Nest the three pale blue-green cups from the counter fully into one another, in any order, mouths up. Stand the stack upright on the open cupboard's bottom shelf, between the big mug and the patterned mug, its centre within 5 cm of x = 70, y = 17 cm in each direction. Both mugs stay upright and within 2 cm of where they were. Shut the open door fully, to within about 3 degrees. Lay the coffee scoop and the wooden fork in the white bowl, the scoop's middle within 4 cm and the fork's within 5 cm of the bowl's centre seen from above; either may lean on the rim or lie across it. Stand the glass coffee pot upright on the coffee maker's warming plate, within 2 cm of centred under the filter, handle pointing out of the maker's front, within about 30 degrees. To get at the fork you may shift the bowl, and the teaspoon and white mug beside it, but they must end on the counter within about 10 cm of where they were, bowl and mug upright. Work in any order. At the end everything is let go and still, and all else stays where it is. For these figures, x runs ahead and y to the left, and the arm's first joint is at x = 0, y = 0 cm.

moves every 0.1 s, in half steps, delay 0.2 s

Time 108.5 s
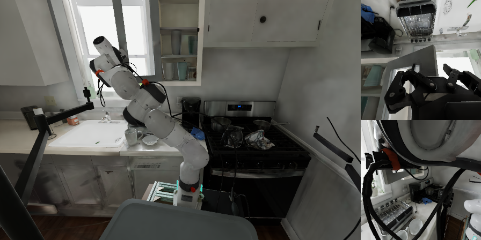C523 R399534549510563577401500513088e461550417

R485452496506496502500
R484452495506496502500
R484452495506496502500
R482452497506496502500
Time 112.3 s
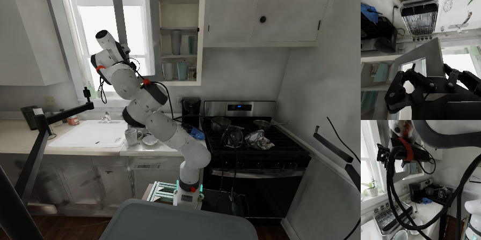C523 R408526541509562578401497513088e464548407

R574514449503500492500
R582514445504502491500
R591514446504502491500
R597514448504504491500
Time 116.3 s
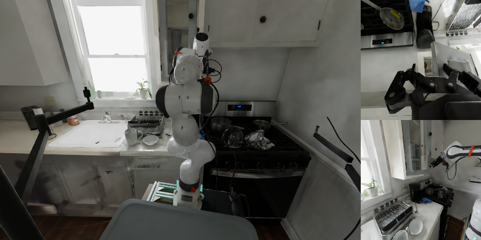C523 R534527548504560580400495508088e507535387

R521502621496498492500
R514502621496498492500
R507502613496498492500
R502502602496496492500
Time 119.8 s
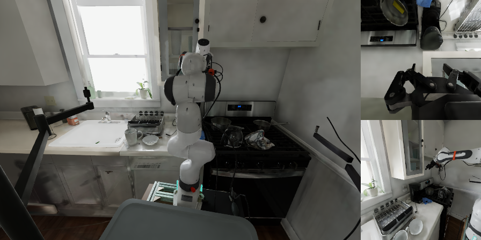C523 R541537566506565576400503506087e513529405

R482586461489478494500
R481584468486476495494
R482586471485474493494
R479598471483470492500
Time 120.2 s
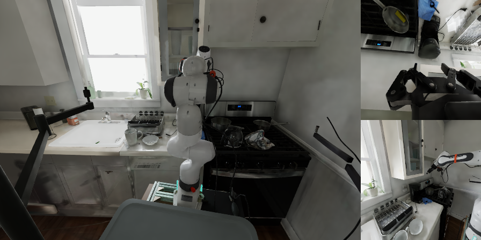C523 R540551562503571571400508496078e513530402

R484578475486476495500
R484582478486476495494
R483588477484474495494
R480600477480470493500
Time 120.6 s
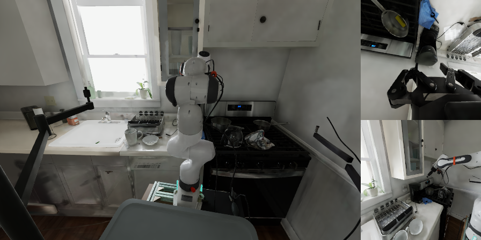C523 R538563562500576565402512485071e514530403

R484578478486476495500
R486580479486476495495
R484584478485474493495
R484598475482470491500
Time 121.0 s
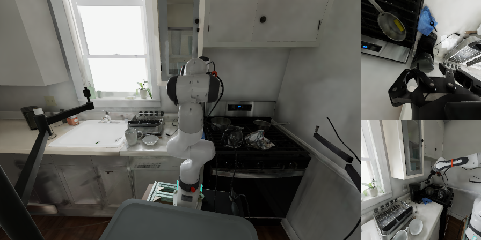C523 R537574561497581558404514475066e516529406

R487576478485476493500
R489580479485476493500
R490584477483476492500
R488596476480472490500
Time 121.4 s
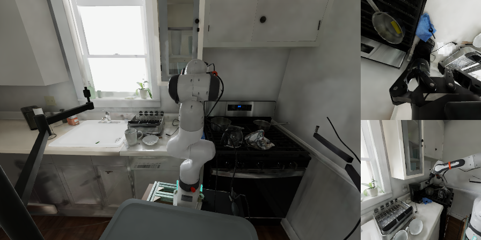C523 R535587561495586551408516464062e517529410

R490576477483478492500
R491578478483478492500
R493582480482476491500
R491594478480474490500
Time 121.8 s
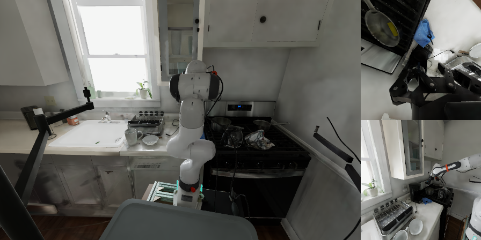C523 R533598561494590543412516455062e517529415

R493572480485480493500
R493576482483480492500
R495580484482480491500
R495590486477478490500
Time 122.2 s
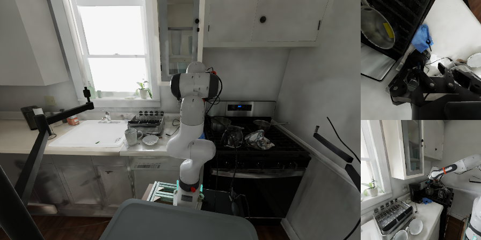C523 R533609561495594535417516447062e518529421

R495568486482482494500
R496570492482482494500
R496572495480482493500
R496582495477480490500
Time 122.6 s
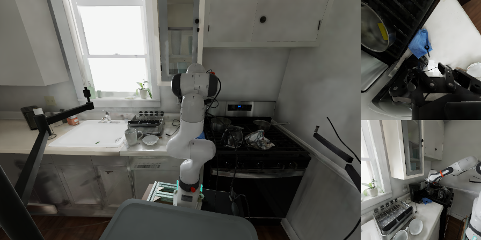C523 R532622561498597526422514440062e519529429

R495562496482484494500
R496568499480484493500
R498570499478484493500
R500580500476482492500
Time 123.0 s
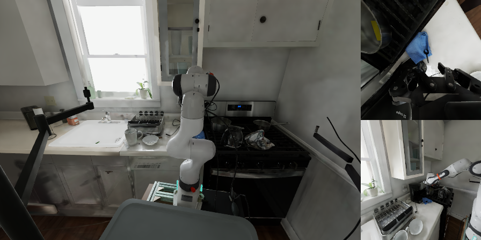C523 R532633562501599517426512434062e519531437

R498562499482486494500
R499562502482486494500
R498556499482486494500
R498552499482488494500
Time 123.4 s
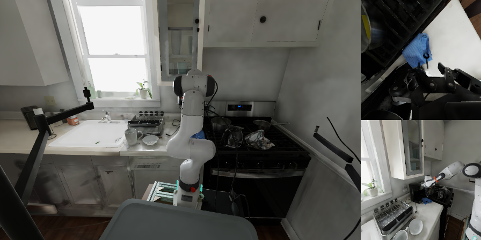C523 R533645563504600507430508429062e520534447

R497546498484488495500
R498538496485490496500
R496530495487492498500
R498520493488492499500
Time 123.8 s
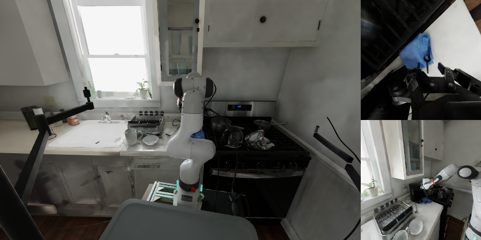C523 R533655564508600499433505426062e520538456

R496514492490492497500
R497512490491492498500
R496510489491492498500
R496512489491494498500
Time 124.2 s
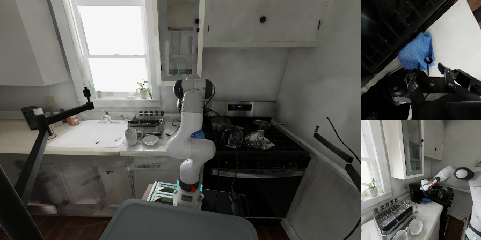C523 R533659565510599495435503424062e520541460

R497508488493494500500
R497504488494494501500
R497498488494496501500
R497492485494496501500
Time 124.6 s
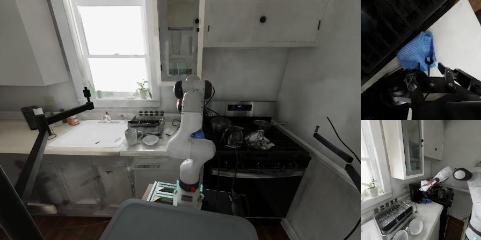C523 R533662566511599493435502424062e520542462

R497490485
R497490485
R495492486
R497492488
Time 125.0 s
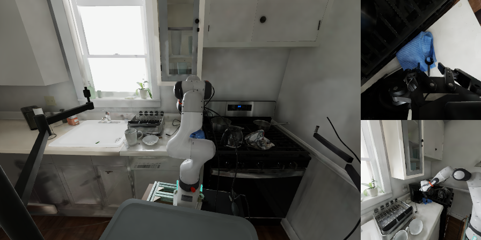C523 R533662565511599492436501423062e520543463

R497492490
R499492492
R500494493
R500498493
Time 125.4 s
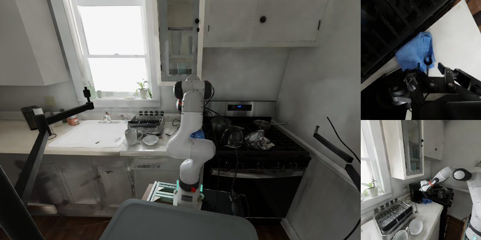C523 R533661565511599491437500422062e519543463

R500500493
R499504494
R501504496
hold
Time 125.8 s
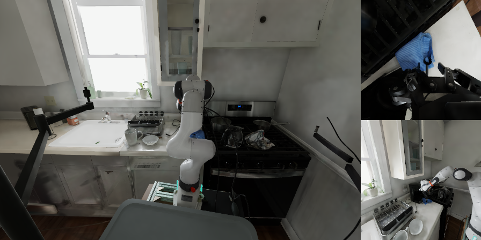C523 R533661564511599491437500422062e519542462

hold
hold
R496500505
R496500505
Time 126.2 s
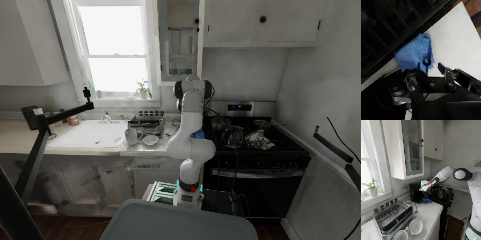C523 R533661563511599490437499422062e519542462

R498500503
R499500504
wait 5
R502516501502494501500
R503530500500488500500
R504544498500488500500
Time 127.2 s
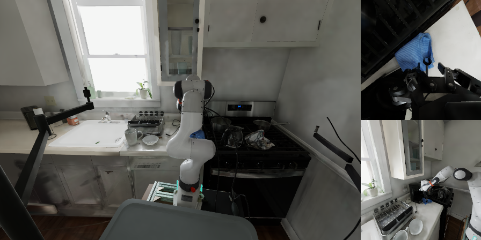C523 R533661564511599491437500422062e519542462

R507554498500490500500
R510558500
R512560501
R513558502
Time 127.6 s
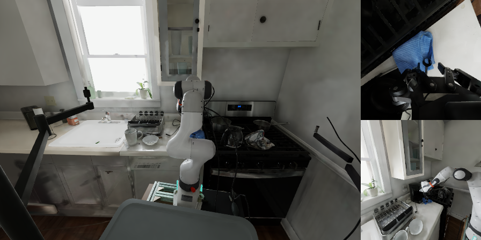C523 R532665563510599493441500419062e519543462

R513556502
R512540504
R511526506
R510514507
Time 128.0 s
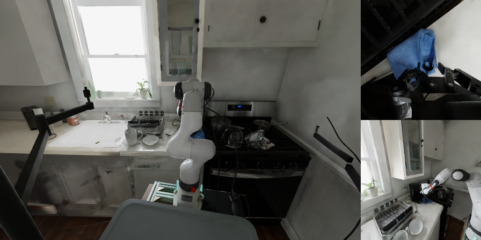C523 R533673562510599493442500419062e520544465

R508508509
R507506508500500497460
R507506508500500497460
R504504508500500497460
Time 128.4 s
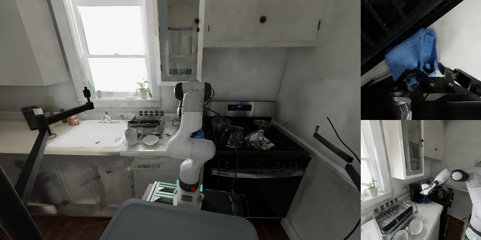C523 R534675562510599493442500419060e520545466

R500502507500500497460
R498500506500500500461
R496500502500502500466
R498476496500502500466
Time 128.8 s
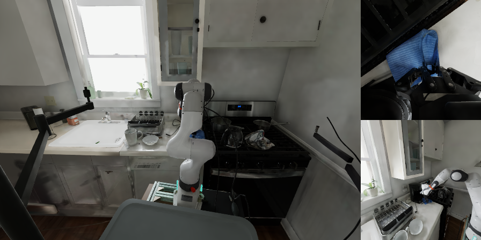C523 R535675563511599493443500418033e520546467

R499454492498502499466
R498416486
R497384478
R496380472
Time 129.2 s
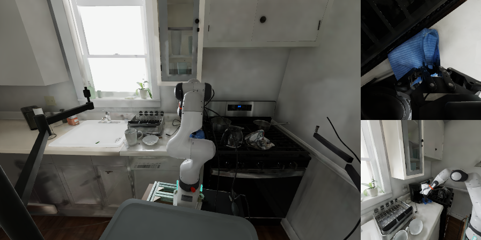C523 R534674564511599493443501418033e520545466

R496390469
R496428469
R496460472
R497484475
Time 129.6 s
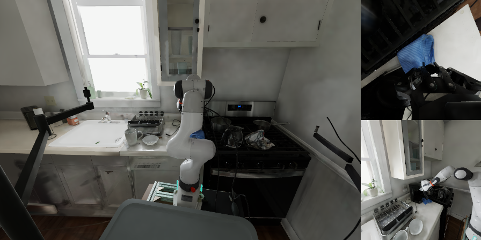C523 R534659564512599494442502419033e520541460

R497496475
R495496476
R495496476
R496494479
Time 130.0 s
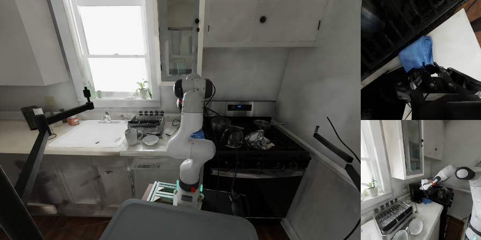C523 R534656563512599494442502419033e520540458

R497492485
R497492488
R498492493
R498496496
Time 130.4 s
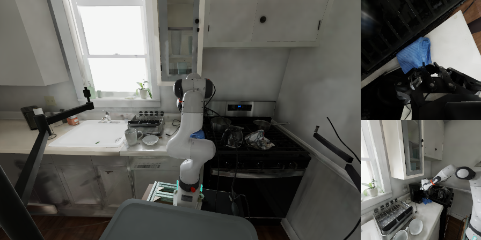C523 R534656561512599492442500419033e520539458

hold
hold
R498504503
R499502504
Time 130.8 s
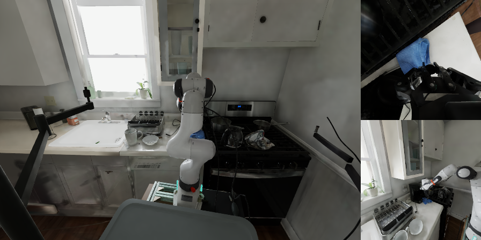C523 R534655560512599492442501419033e520539456

R499502504
R499502504
R499502504
R499502504
R499502504
R501502506
R481500488503506502490
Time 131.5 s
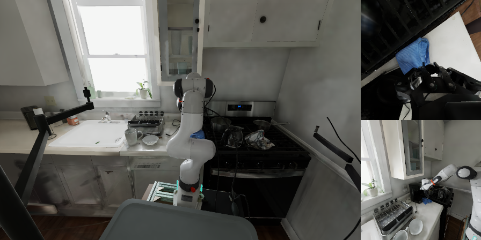C523 R534655560511599492442500418033e520539456

R463500472505510504490
R442498454508514506490
R428492440511518506490
R424488432514520505490
R421484425515522504490
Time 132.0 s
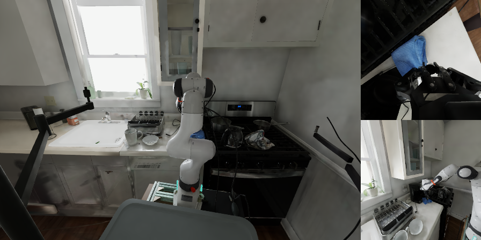C523 R529656557508599492439499420033e519538454

R422484421515522504490
R424486422514522505490
R423486423515522507490
R423488426515524507490
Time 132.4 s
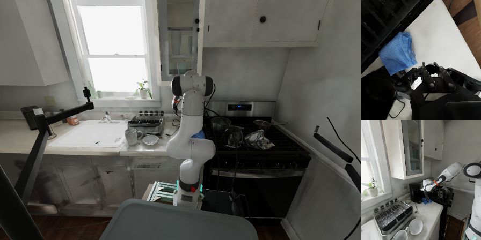C523 R518655549504600496433500426033e517534445

R422488428515524507490
R418490433514524505490
R416490439515522504490
R414492445515522504490
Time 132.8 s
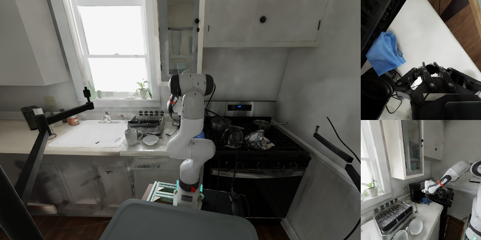C523 R506654540500600500426500433033e515531435

R411494452514522505490
R410494459514522505490
R411496465514522505490
R408498473514520505490
